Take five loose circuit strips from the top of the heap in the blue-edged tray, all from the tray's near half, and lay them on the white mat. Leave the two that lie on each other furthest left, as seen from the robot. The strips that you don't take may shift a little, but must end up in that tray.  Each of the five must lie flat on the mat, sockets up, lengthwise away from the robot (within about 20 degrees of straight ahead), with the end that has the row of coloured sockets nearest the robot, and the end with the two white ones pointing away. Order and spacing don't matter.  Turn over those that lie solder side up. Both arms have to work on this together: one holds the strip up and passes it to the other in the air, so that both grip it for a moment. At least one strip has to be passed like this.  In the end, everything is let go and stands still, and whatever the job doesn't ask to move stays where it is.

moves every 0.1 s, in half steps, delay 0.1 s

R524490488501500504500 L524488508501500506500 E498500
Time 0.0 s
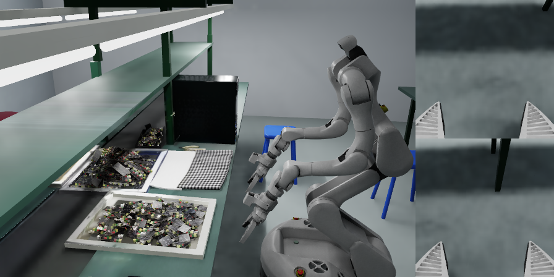C520 R556762759450586508519502598119e674657728 L540763642453588509516499599119e655656614 E500536

R549478475502500510500 L549476516502500512500
R572448461503500520500 L571446522503500520500
R582422457506500525500 L577416523505500528500
R567396462507498529500 L562392520505500532500
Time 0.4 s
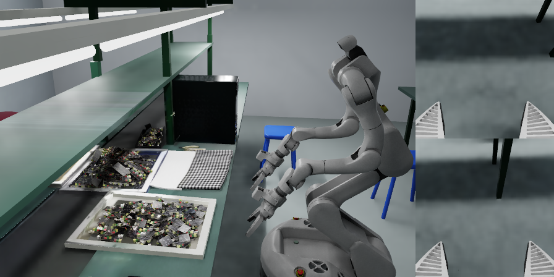C520 R562755755443581509518502598119e686654725 L546757645445583510516499599119e667654614 E500536

R544380470505498532500 L543378515506500534500
R521368478505492532500 L523368514505504532500
R511368480505486530500 L515370516505506530500
R498364478503480528500 L505366519505508528500
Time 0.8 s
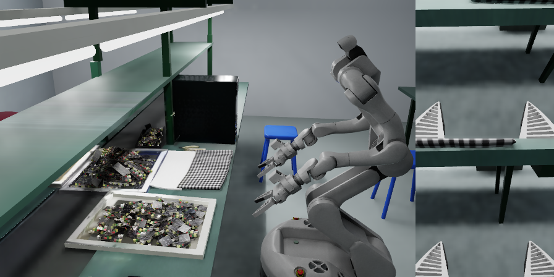C520 R569727748424564510514502599119e712641721 L554729650426566515518499598119e692642611 E500536

R494366479500476526500 L502368522506512525500
R478366479500472524500 L488368526506514523500
R466372478502470522500 L478370528506514521500
R431390477502470514500 L452386539505514515500
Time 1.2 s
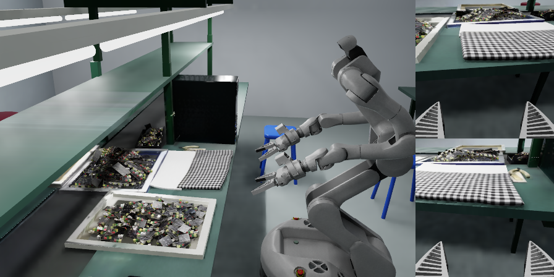C520 R566700744413549495496502600119e720637729 L552702655417551523526499596119e698635606 E500536

R403408478503468506500 L429402547501516508500
R380430484502472502500 L413432550498514500500
R370446490504476497500 L407450547497512496500
R373460494505478493500 L403464547497512494500
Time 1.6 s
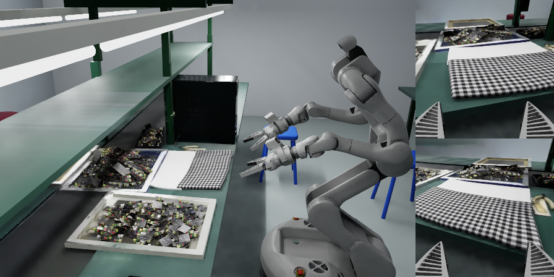C520 R552686739414547479477502597119e708646741 L541687662418548531535499594119e690641604 E500536

R373460494505478493500 L399466548497512492500
R394466496503482495500 L416472541499510494500
R413468501504486497500 L431474532499508496500
R451480500502492500500 L463486519
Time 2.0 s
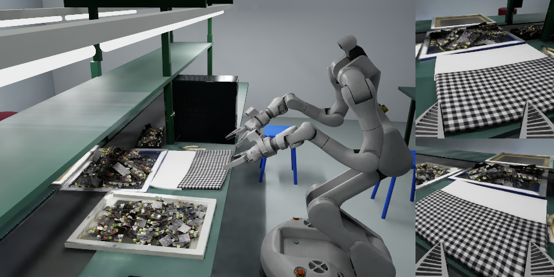C520 R528681737422553467462502593119e675656756 L522682671423553536542499591119e661654607 E500536

R480488503 L488492510
R498498498 L501500506
R499498496 L503502504
R499498496 L503502504
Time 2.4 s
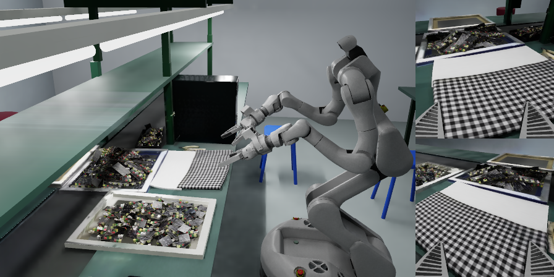C520 R524679738422553466461501592119e668656759 L519680672424553537543499590119e654655608 E500536

R499498496 L503502504
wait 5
B505502498
B509503497
B514505497
B518506497
B520507497
B521508497
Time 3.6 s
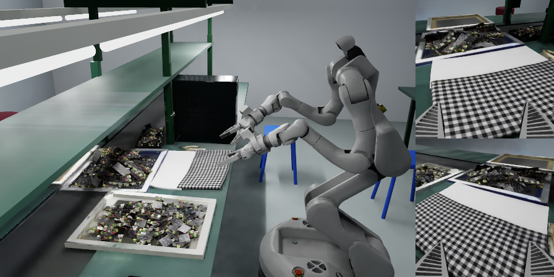C520 R521679738422553466461501592119e666656759 L516680673424554537544499590119e651655608 E500536

B521508497
B521508497
B521509497
B521509497
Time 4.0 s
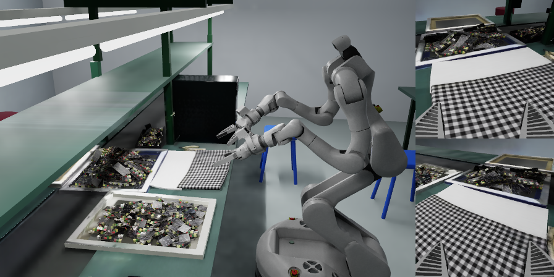C520 R517679738422553467461501592119e662656758 L511680673425554538544499590119e646655607 E500536

B521509497
B521509497
B522508497
B522508497
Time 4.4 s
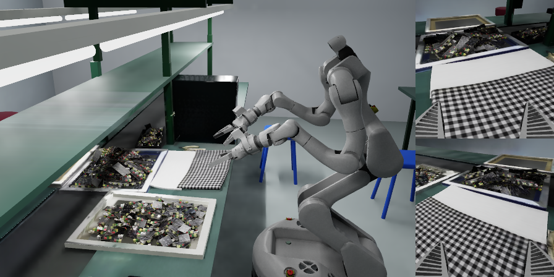C520 R512679738422553467462501592119e657656758 L506680673425554538545499589119e640655606 E500536

B522508497
B522508497
B521508497
B521509497
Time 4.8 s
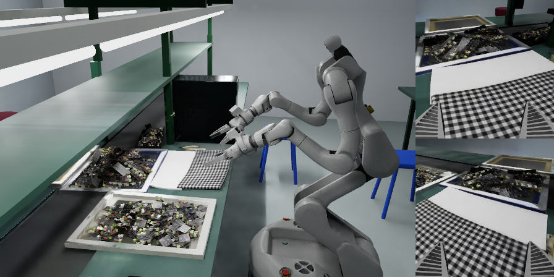C520 R507679738422553468462501593119e652656757 L501680674425554539545499589119e635655606 E500536

B521509497
B521509497
B521509497
B521508497
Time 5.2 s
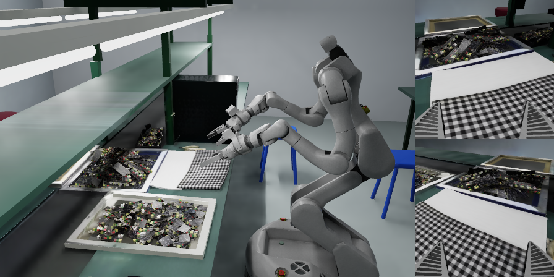C520 R503679738421553468463501593119e648656756 L496680674425554539546499589119e629655605 E500536

B521508497
B521508497
B521508497
B522509497
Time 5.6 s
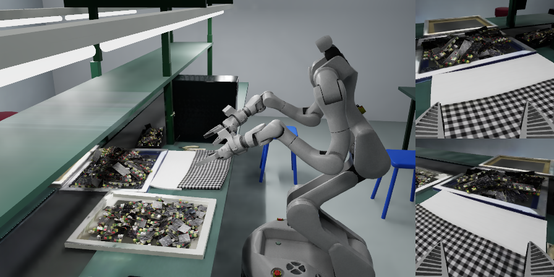C520 R498679738421553468463501593119e643656755 L491680674426554540546499589119e624655605 E500536

B522509497
B522509497
B521509497
B521508497
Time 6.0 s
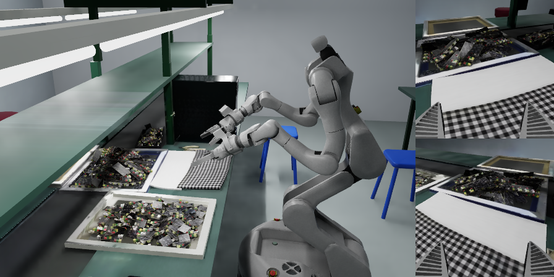C520 R493679738421553469464501593119e639656755 L486680674426554540547499588119e619655604 E500536

B521508497
B521508497
B521508497
B521509497
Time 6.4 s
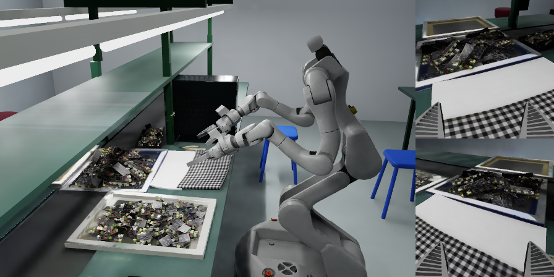C520 R489679739421553469464501593119e635656754 L482680674426554540547499588119e614655604 E500536

B521509497
B521509497
B522509497
B522508497
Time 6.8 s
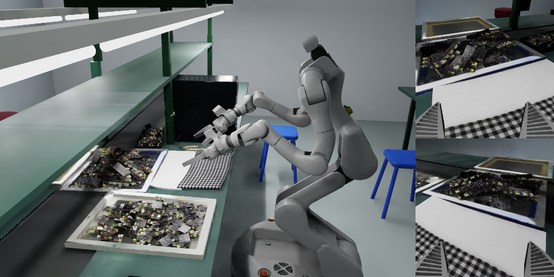C520 R485679739421553470465501594119e630656754 L477680675426554541548499588119e608655603 E500536

B522508497
B521508497
B521508497
B521509497
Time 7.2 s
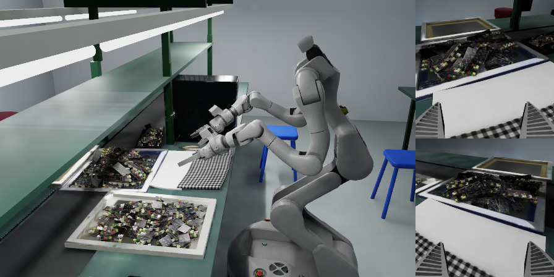C520 R480679739420553470465501594119e626656753 L472680675426554541548499588119e603655603 E500536

B521509497
B521509497
B521509497
B521508497
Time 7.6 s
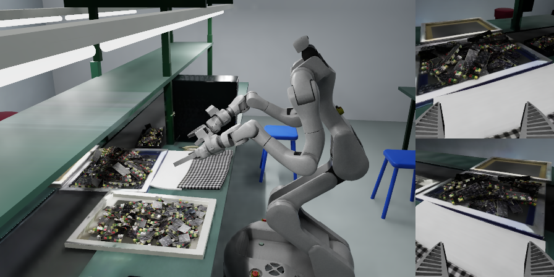C520 R475679739420553471466501594119e621656752 L466680675427554542549499587119e597655602 E500536

B521508497
B522508497
B522509497
B522509497
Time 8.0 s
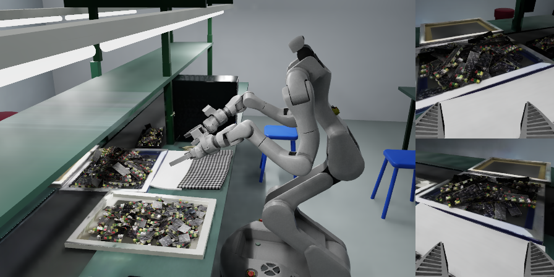C520 R470679740420553471467501594119e616656752 L461680676427554542549499587119e591655602 E500536

B521509497
B521509497
B521508497
B521508497
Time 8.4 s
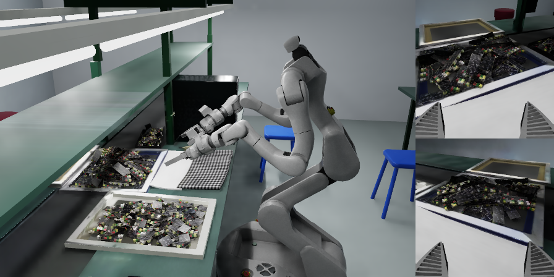C520 R466679740420553472467501594119e611656751 L456680676427554543550499587119e586655601 E500536

B521508497
B521508497
B521509497
B521509497
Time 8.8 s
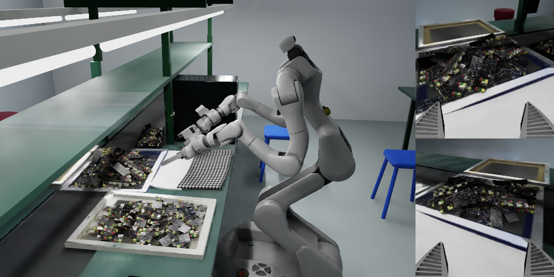C520 R461679741420553472468501595119e607656751 L451680677428554543550499586119e580655601 E500536

B521509497
B521509497
B521509497
B521508497
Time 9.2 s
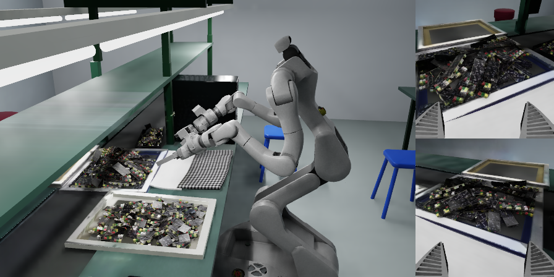C520 R456679741420553473468501595119e602656750 L446680677428554543551499586119e575655601 E500536

B522508497
B522508497
B522509496
B521509497
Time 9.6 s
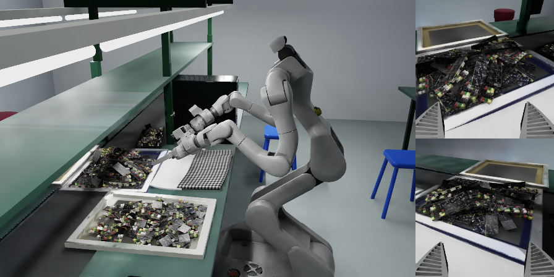C520 R452679741420553473469501595119e598656750 L442680677428554544551499586119e570655600 E500536

B521509497
B516507498
B512505498
B507504499
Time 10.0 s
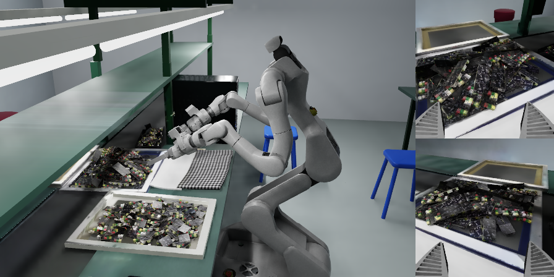C520 R447679742419553473469501595119e593656750 L436680678428554544552499586119e564655600 E500536

B504503499
hold
hold
hold
L486506523490506503480
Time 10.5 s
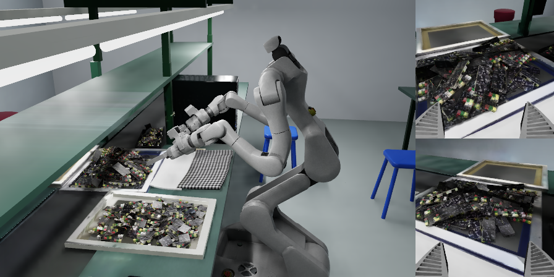C520 R446679742419553474469501595119e592656749 L435680678428554544552499585119e562655600 E500536

L471512545483512505480
L452514561475516509460
L441514570472518512470
L444510561474514511467
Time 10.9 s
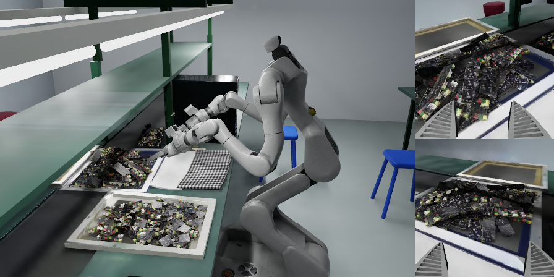C520 R446679742419553474469501595119e592656749 L431684690432557545561510579071e549655601 E500536

L448504545478510510485
L469498521488506508493
L481492499
L492496494
